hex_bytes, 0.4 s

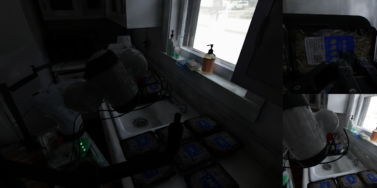R -103 527 914, 0 100 -4, -91 -2 -41, 16. Camera 673, 0 53 85, 100 0 0

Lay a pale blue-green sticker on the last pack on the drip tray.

8337FD8467FF805801FFF
